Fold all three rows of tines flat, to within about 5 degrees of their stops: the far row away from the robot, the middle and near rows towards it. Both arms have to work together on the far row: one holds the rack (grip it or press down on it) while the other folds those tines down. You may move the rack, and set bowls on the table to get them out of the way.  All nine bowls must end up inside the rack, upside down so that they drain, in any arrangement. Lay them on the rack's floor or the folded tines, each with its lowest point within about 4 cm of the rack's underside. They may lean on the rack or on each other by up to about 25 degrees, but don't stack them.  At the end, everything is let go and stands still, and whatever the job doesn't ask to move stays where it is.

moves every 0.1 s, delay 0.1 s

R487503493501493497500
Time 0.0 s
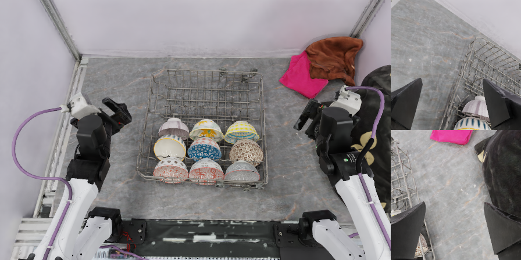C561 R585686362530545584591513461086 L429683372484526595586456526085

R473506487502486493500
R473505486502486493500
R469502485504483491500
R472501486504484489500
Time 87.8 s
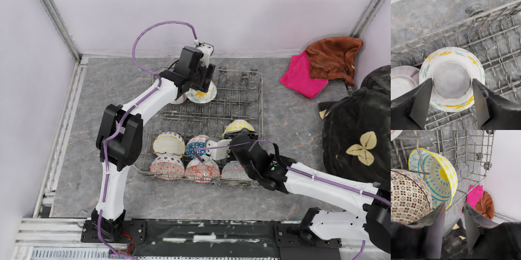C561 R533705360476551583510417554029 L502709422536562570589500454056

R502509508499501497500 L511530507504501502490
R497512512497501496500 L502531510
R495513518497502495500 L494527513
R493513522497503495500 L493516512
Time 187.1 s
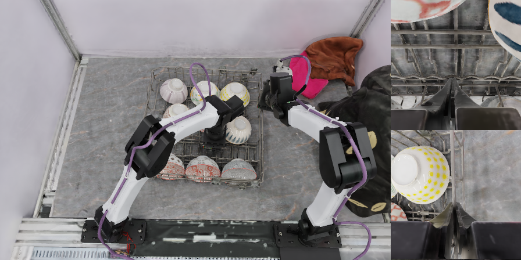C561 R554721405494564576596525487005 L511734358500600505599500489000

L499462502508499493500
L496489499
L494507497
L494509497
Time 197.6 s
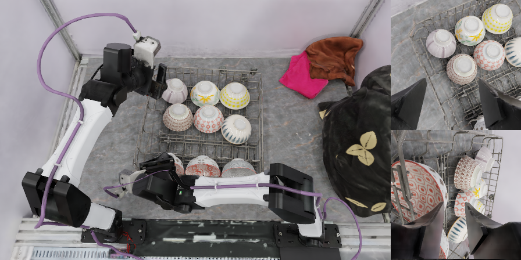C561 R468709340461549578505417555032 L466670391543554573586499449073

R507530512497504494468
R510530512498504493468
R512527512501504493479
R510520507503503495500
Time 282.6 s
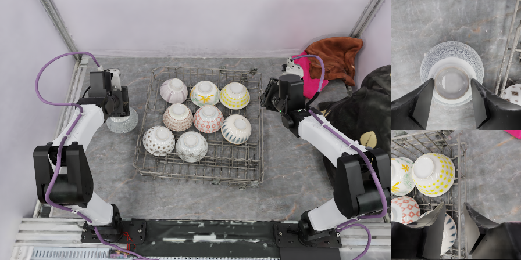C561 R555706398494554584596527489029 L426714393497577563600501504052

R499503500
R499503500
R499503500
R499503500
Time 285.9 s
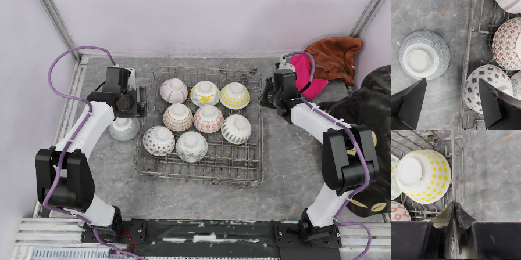C561 R555717405492563577596526488006 L442708387504582556600497498073

L529476477490500500500
L528484475489499500460
L528494471487498501460
L535496470485499502460
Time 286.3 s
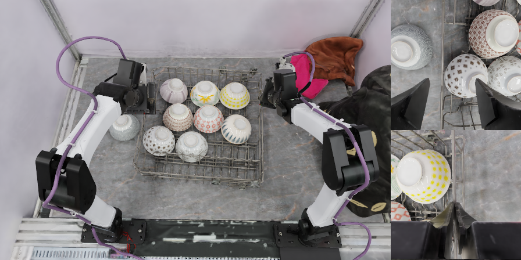C561 R555717405492563577596526488006 L452700383507585553600495495050

L528497476488499502464
L526502477489498502468
L525507475490497502484
L532509474490498502500
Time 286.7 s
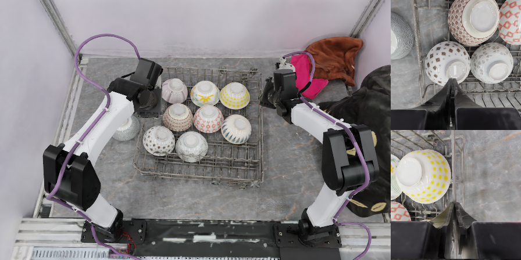C561 R555717405492563577596526488006 L463700378509589545600494493000

L530506478492499502500
L530506480492498502500
L529505481493497502500
L534506479492497502500
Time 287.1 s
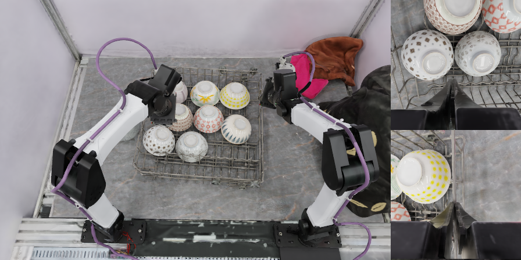C561 R555717405492563577596526488006 L474703372510591540599493492000

L528505480493498503500
L528506479492498503500
L528506480493498503500
L533506478492498503500
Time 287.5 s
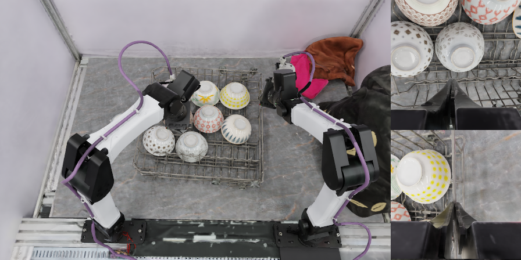C561 R555717405492563577596526488006 L485706368511593535599492491000

L528506480493499503500
L527506479493498503500
L527506479493498503500
L531506478492498503500
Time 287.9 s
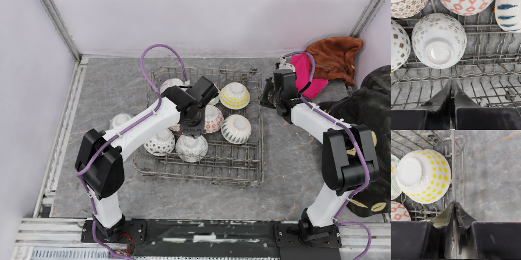C561 R555717405492563577596526488006 L496709363512594531599491490000

L528505479493499503500
L520510481492499504500
L511512483492499504500
L508513486492499503500
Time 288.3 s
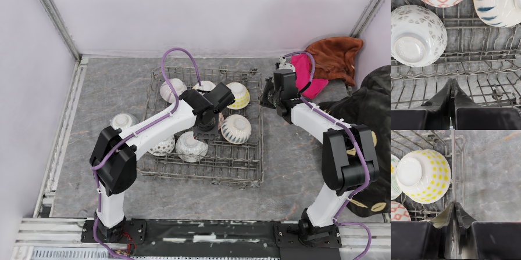C561 R555717405492563577596526488006 L506712360512595528599491490000

L506512486493500503500
L506509487494500502500
L506507488495500502500
L505505490495500502500
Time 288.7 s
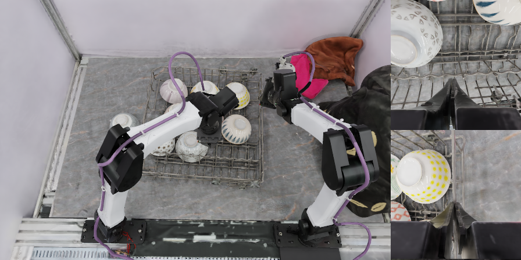C561 R555717405492563577596526488006 L508716358511597524599492490000

L503507492495500502500
L502507493496500502500
L501507494496500501500
L500506494497500501500
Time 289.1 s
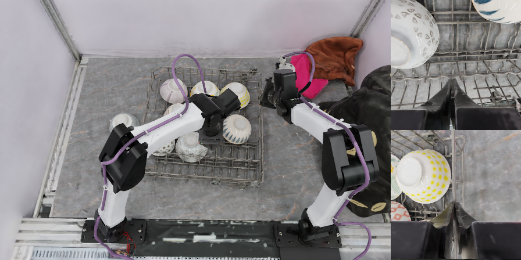C561 R555717405492563577596526488006 L510718357511597522599491490000

L499506493496500502500
L496506492496500503500
L495506491496500504500
L494506491496500504500
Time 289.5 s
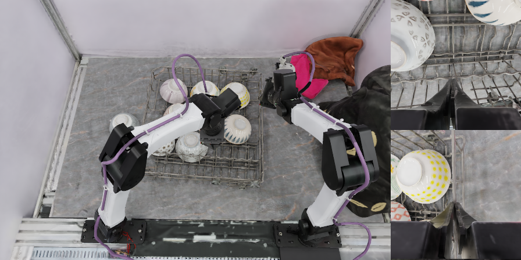C561 R555717405492563577596526488006 L511718357513597522599489490000

L494506491496500504500
L494506492496500504500
L494505492496500504500
L495503493497500503500
L497500495
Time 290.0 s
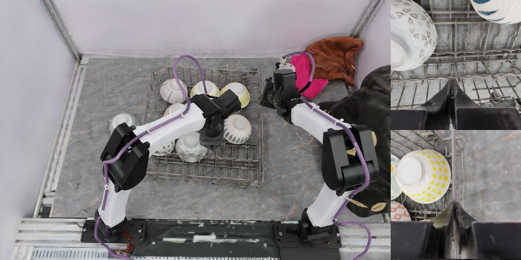C561 R555717405492563577596526488006 L510719356510597520599491490000

L499498498
hold
L500498501
L501498501
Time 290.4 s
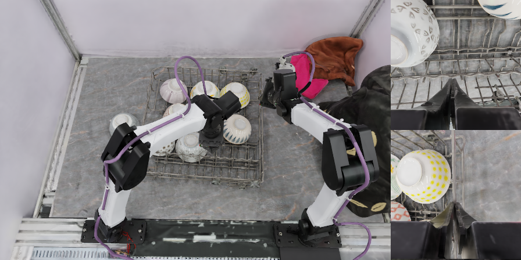C561 R555717405492563577596526488006 L509720355509598518599493490000

L501498501
L501498501
L501498501
L501498501
L501498501
L501498501
L501513504497501503500
L501528506493502506500
L501528506493502506500
L500533504493502508500
L497530501493502507500
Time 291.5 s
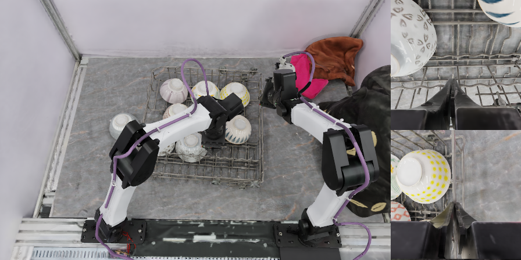C561 R555717405492563577596526488006 L510727355504599513599497490000

L499518503496502505500
L498512501497502503500
L497506485492503503500
L496504471488503503500
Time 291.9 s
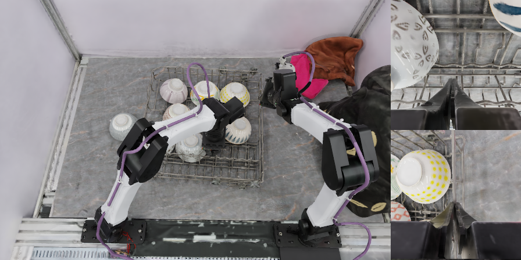C561 R555717405492563577596526488006 L509732356500599510599501490000

L494504463485503504500
L492503449479504505500
L489501434473505506500
L489501435473505506500
L488501434473505506500
L488501432473505506500
L487502430474505506500
L486504429476505506500
L485508427479505507500
L485508429478505508500
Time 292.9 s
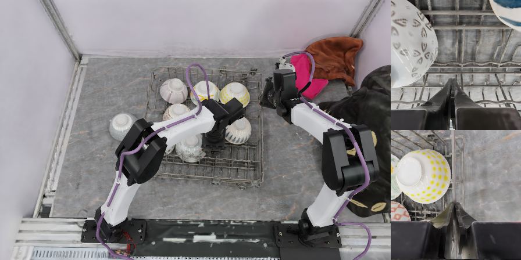C561 R555717405492564577596526488006 L509732354501599511599500489000

L484512430481505508500
L483515434485505508500
L482516436489505508500
L481516441492505508500
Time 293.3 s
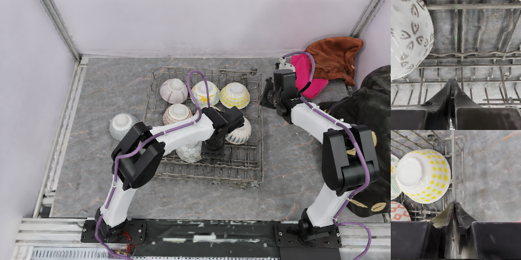C561 R555717405492564577596526488006 L509734348502599511599500488000

L480516445494505508500
L480516448494505508500
L479517448494505509500
L478518448493505509500
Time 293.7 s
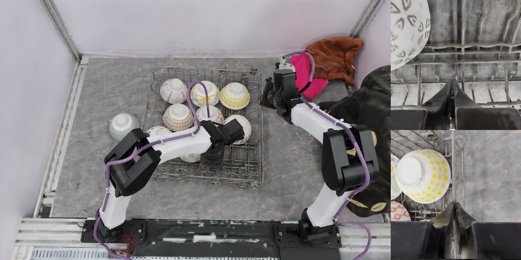C561 R555717405492564577596526488006 L509736344503598521599500487000

L477520447492505510500
L477520446491505510500
L476520445490505510500
L477518449489505510500
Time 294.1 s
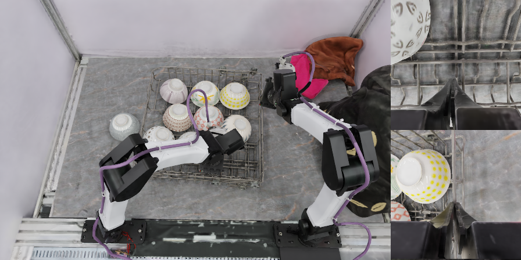C561 R555717405492564577596526488006 L508737343504595532599500488000

L478515452488505510500
L484509466490504508500
L489504480494502505500
L492501487496502504500
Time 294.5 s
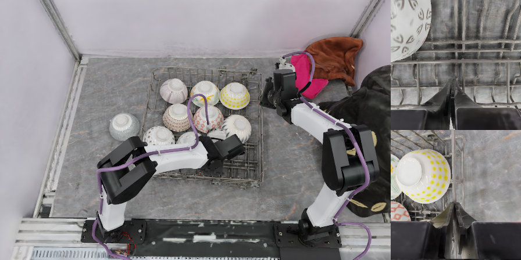C561 R555717405492564577596526488006 L508738342504593537599500488000

L495494499497501503500
L498488510499500502500
L501483518500499501500
L501475514497499500500
L499470510495500500500
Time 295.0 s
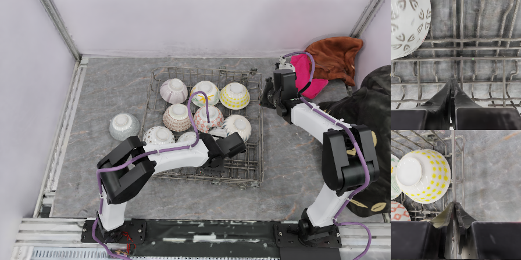C561 R555717405492564577596526488006 L509735343504593536599500489000

L496477499490500501500
L494485492487501501500
L493491489485501500500
L494495489485501500500
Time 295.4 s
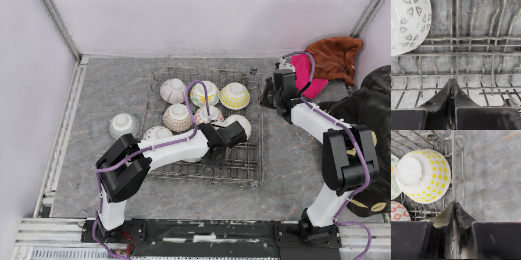C561 R555717405492564577596526488006 L510729343505596529599497490000

L496496493489501500500
L498496494489501500500
L498498493489501500500
L498499495490501500500
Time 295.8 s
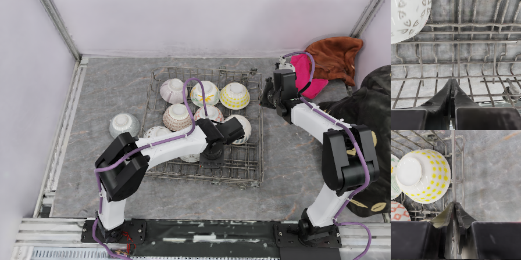C561 R555717405492564577596526488006 L509727340506598518599495491000

L497500498492501501500
L498501500495501501500
L499501503497501501500
L499501504
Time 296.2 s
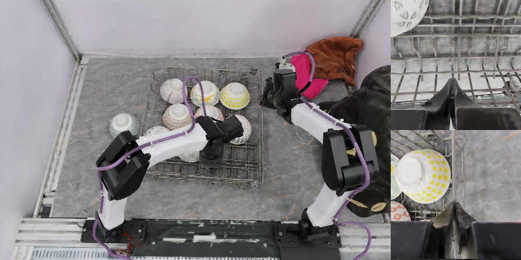C561 R555717405492564577596526488006 L509727339507599512600494492000

L498501505
L498501504
L498500502
hold
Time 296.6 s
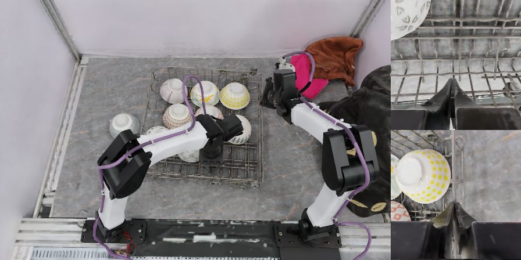C561 R555717405492564577596526488006 L508728339506599510600495492000

hold
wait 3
L501507498499501502500
L501513495498501503500
L501514495498502503500
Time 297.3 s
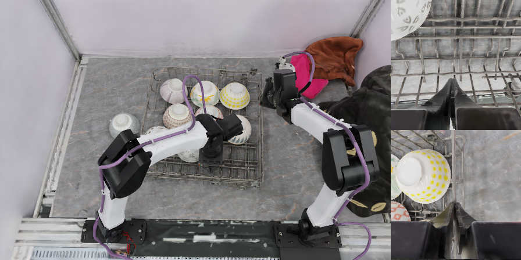C561 R555717405492564577596526488006 L508728340505599510599496491000

L501511494498502503500
L501511493498502503500
L501514490498502504500
L501513490498502503500
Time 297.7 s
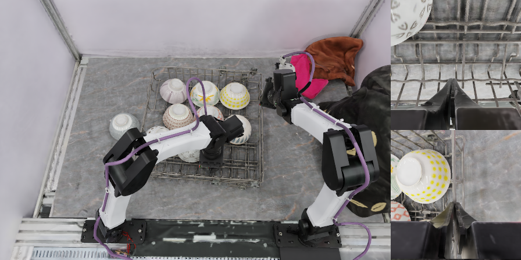C561 R555717405492564577596526488006 L508732339502600507600499491000

L502509491499502502500
L500508492499502502500
L500508492499502502500
L498512493499501503500
L495516494499501504500
L494520494499501506500
L492525493498501507500
L491530492498501508500
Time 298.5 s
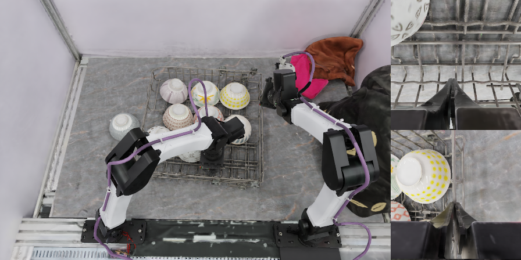C561 R555717405492564577596526488006 L508733339501600507600500490000

L490534491497502509500
L489536491497501510500
L488537492497501510500
L487537494498501510500
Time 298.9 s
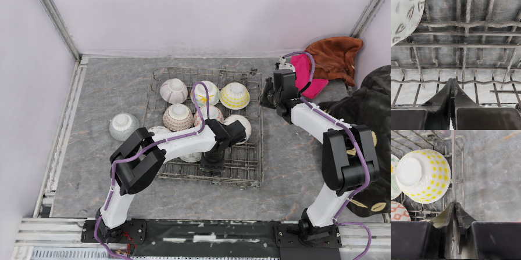C561 R555717405492564577596526488006 L508737337497600504599503489000

L487536495498501510500
L486534495498500510500
L484536495498500511500
L484537495498500511500
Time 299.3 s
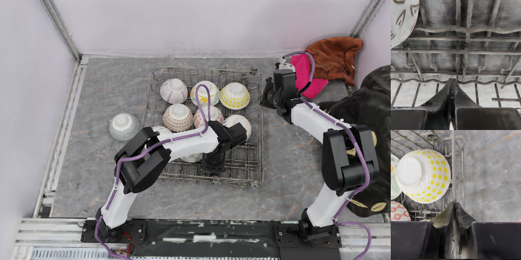C561 R555717405492564577596526488006 L507739337495600503599505488000

L484538496499500510500
L485536495499500509500
L486534496499500508500
L491524496499500505500
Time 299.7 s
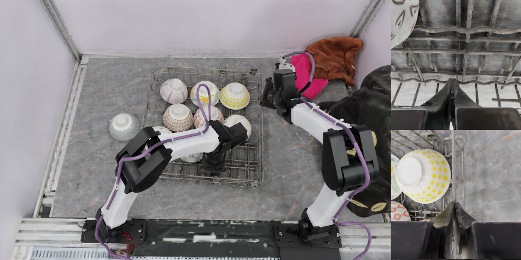C561 R555717405492564577596526488006 L507739337494600502599506488000

L497513496500500502500
L499501497501500499500
L502489498502500496500
L502465502506499490500
L503442506511498483500
L503439507511498483500
L504447506510499485500
L501472504506499492500
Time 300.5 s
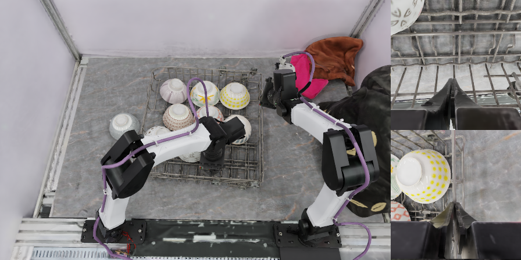C561 R555717405492564577596526488006 L509726337506599510599495488000

L498493502502499497500
L498498502
L498498502
L498498502
L497498501
L497498501
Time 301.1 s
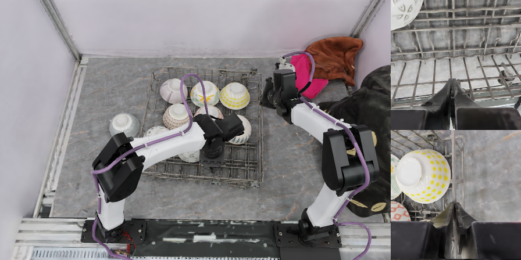C561 R555717405492564577596526488006 L509723338510599512599492488000

L498497501
L500494502
L502494502
L501496501
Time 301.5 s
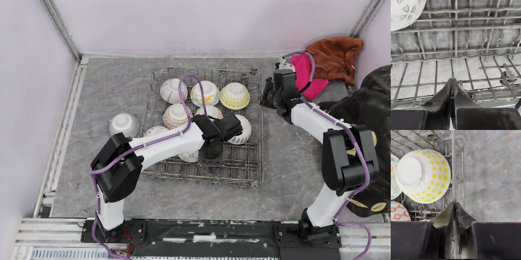C561 R555717405492564577596526488006 L509722338510599513599491489000

hold
hold
hold
L489494507503499501540
L478486514506498502540
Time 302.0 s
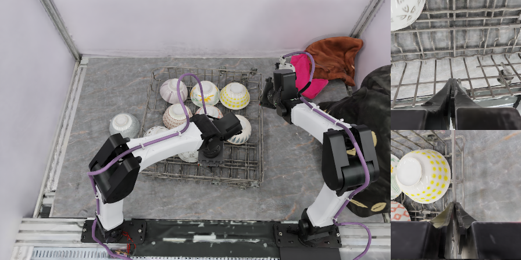C561 R555717405492564577596526488006 L509722338511598514599490489003

L467479521509497502540
L470479520510498502537
L467480519510499503533
L466483518510500505521
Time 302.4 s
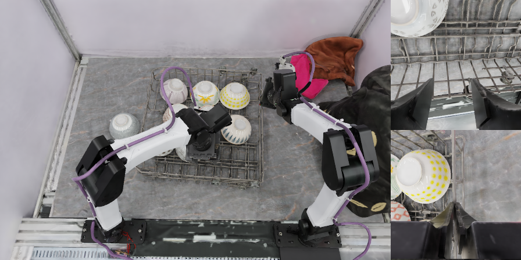C561 R555717405492564577596526488006 L502715344513597521599488492062

L461484521511499506500
L467486518509499506500
L466484519510499506500
L466484520510500506500
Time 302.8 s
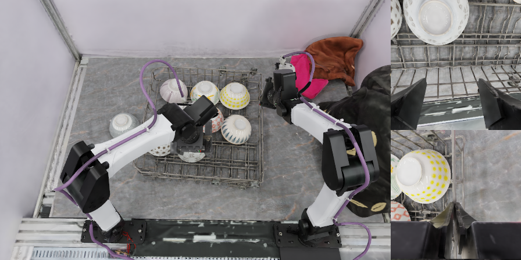C561 R555717405492564577596526488006 L493709350512594531599489494073

L461483522511499506500
L466486519509499506500
L466492520509500505500
L465499522509500505500
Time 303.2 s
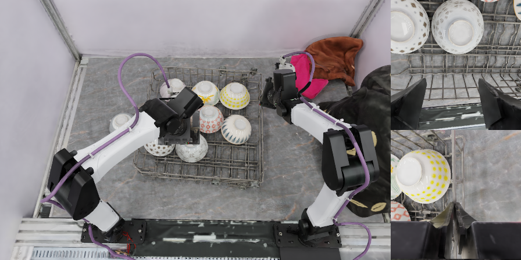C561 R555717405492564577596526488006 L484703356510591539600492495073

L460503526509500505500
L470501524508500504500
L474500527509501503500
L474504528510502503500
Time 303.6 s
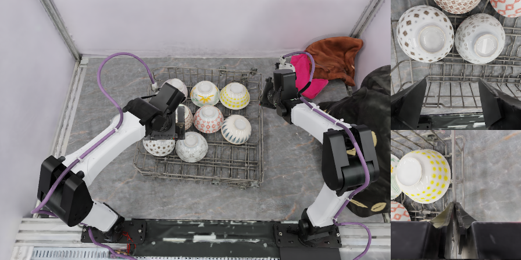C561 R555717405492564577596526488006 L472704361506589544600495497073

L466508530510501503500
L472506526509501502500
L474503528510502501500
L476503530510503500500
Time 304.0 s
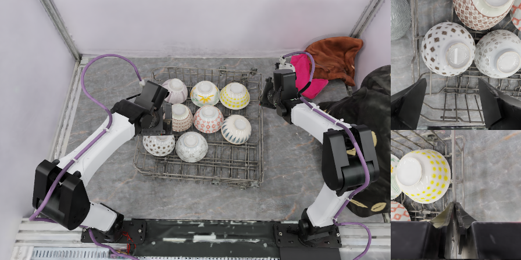C561 R555717405492564577596526488006 L462706368502587550600498499073

L470505533510502500500
L476504529509502500500
L477503529509503500500
L477503530510503500500
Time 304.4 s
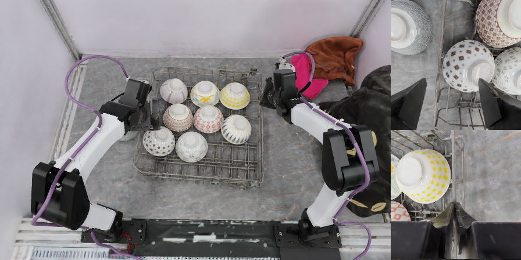C561 R555717405492564577596526488006 L451709374501584555600498501073

L470505533510502501500
L476504529509502501500
L477505530509503501500
L478508530509504501500
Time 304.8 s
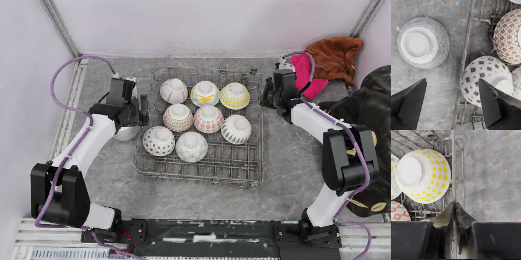C561 R555717405492564577596526488006 L441709381499579561600499503073

L474511530508503501500
L476512529506502501500
L487508523505503500500
L492508521506504500500
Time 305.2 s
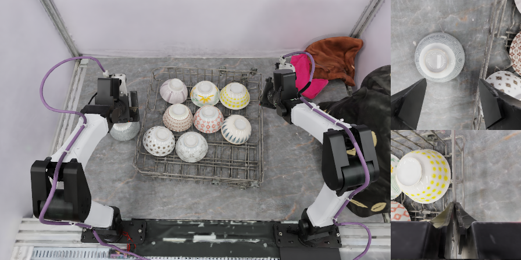C561 R555717405492564577596526488006 L432711387498576565600499504073

L494508519507503500500
L493510518507502500500
L493511516506502500500
L494510516505502500500
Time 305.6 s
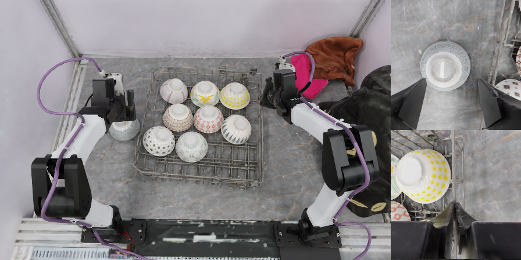C561 R555717405492564577596526488006 L429713390498573569600499503073

L495509515505502500500
L496508515505501500500
L497508513504501500500
L499509511504501500500
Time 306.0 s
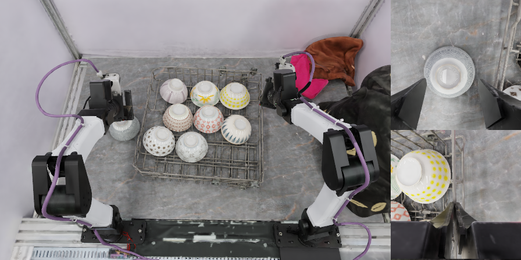C561 R555717405492564577596526488006 L427714392498570571600499504073

L501509510504501500500
L502509508503502500500
L502507508
L502504509
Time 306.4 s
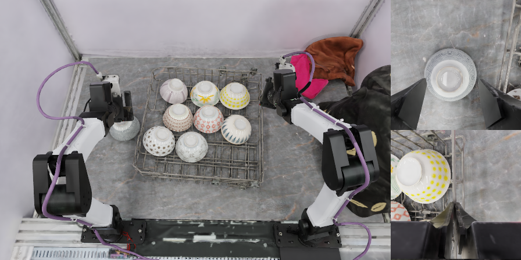C561 R555717405492564577596526488006 L426715392497569573600500504073

L502505508
L502505507
L502506507
L502506505
